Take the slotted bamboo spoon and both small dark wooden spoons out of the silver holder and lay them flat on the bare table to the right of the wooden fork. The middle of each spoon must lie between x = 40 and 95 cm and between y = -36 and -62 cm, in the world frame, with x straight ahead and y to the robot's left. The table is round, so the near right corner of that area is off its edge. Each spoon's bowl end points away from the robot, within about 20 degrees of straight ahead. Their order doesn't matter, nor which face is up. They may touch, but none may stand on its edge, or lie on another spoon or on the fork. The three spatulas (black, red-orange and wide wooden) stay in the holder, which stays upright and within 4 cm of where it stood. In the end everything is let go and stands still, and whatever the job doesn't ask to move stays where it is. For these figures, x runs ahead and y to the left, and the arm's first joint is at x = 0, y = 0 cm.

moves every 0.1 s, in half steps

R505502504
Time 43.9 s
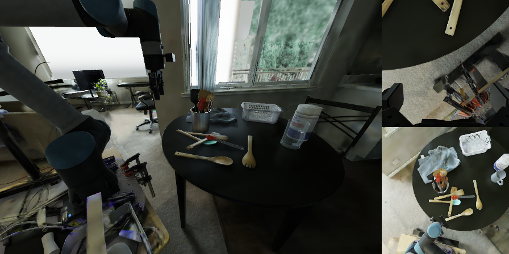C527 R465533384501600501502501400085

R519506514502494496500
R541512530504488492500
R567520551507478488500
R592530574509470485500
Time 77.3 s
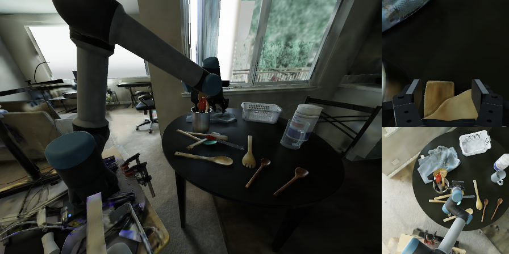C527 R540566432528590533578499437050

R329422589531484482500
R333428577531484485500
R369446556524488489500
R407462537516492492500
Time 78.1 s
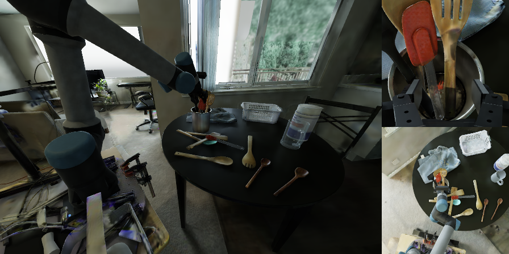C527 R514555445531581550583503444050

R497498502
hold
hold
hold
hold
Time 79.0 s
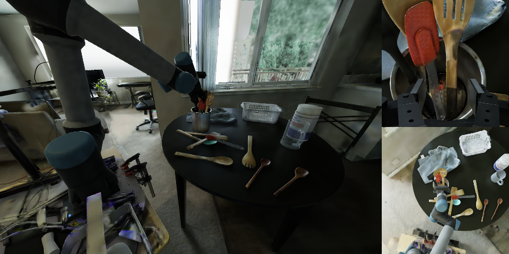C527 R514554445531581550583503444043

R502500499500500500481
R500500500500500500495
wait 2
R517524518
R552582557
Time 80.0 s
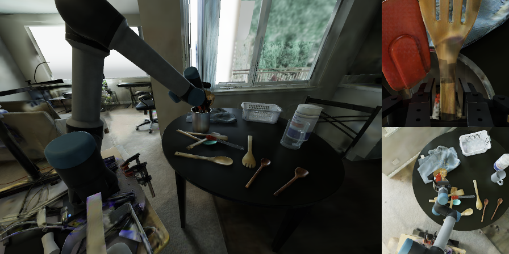C527 R523571456531581550583502445024

R523554531
R511528517
R506514508
R503506505
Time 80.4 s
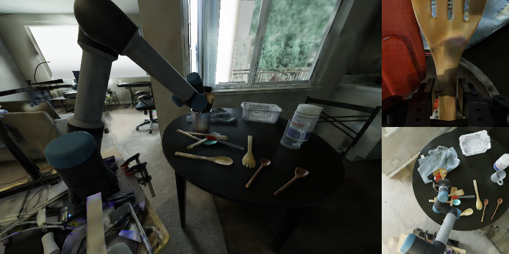C527 R525577458531581550584502445024

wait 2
R499496498
R498496497
R498496497
R498496497
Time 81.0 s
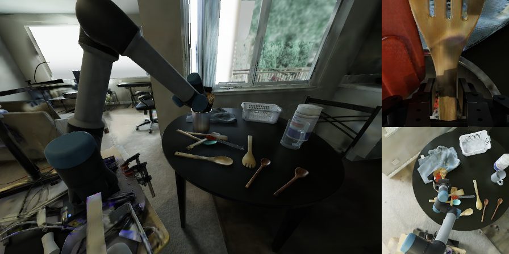C527 R526577459531581550584502445024

R499496498
hold
hold
hold
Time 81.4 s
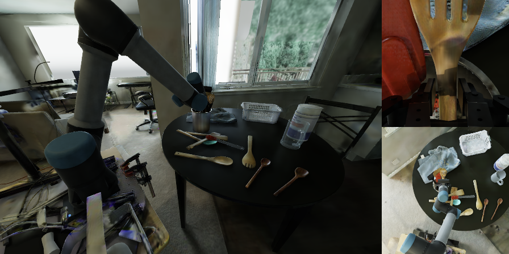C527 R526576459531581550584502445024

R499502498500500500476
R499502498500500500476
R500502500500500500476
hold
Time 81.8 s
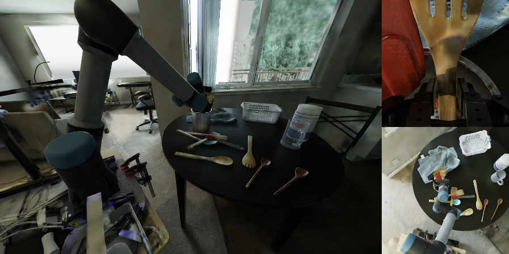C527 R525577459531581550584502445021

R499496498502500499479
R498490497503500498479
R497484495505500497479
R497478495507500496490
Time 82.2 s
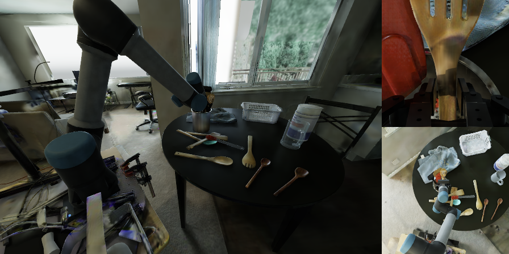C527 R525576458531580551584502445021

R497468495508500494490
R497462495510500493490
R498466497508500494490
R499464498507500496490
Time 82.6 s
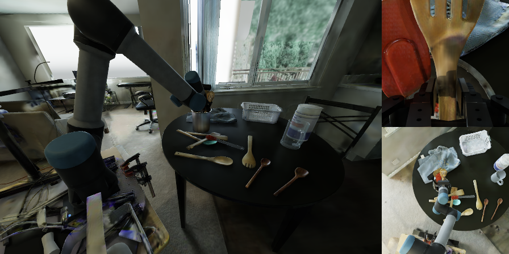C527 R525572458533578554584502445021

R501462502505500497490
R502458503
R503456505
R504452507
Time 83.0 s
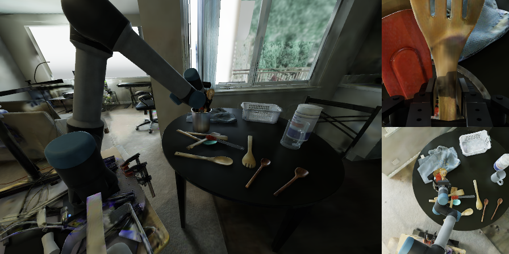C527 R525568458534577555584502445021

R504452507503500498490
R504460507
R502472506
R503480505
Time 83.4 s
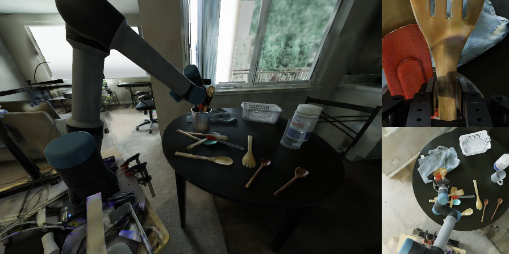C527 R525564458535576555584502445021

R502488503
R502490503
R502492503
R502492503
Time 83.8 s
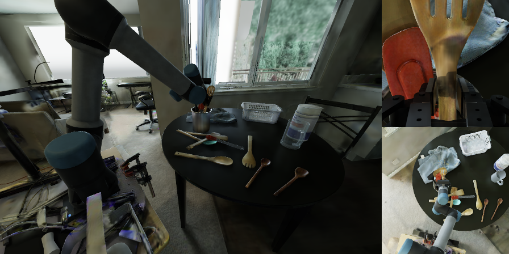C527 R525563458535576556584502445021

R502494503
hold
hold
hold
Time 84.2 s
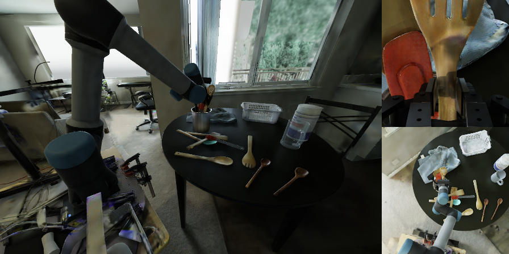C527 R526562458535575556584502445021

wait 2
R502484503
R509434511
R517366518
R518304519
R511274517
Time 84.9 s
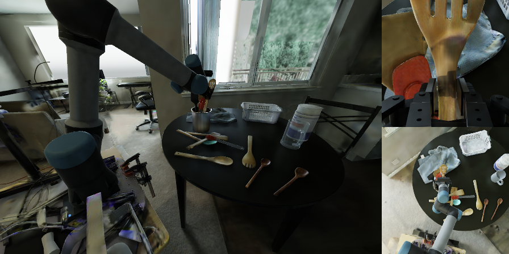C527 R527553460535575556584502445021

R502296511
R499352506
R496408501
R497450499
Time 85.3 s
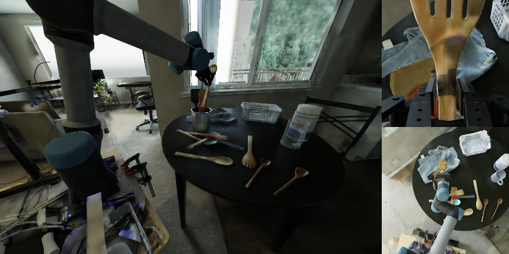C527 R528529461535575556584502445021

R499476498
R500490500
R500496500
hold
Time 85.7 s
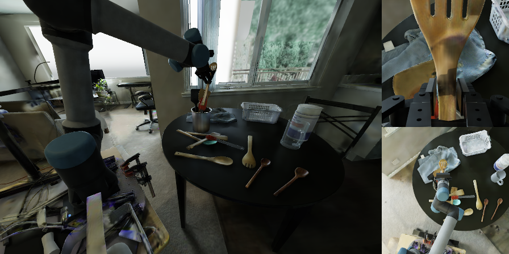C527 R527527461535575556584502445021

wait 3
R514508493497502502490
R552530473490506507490
R607562441479514512490
R670604397466522518490
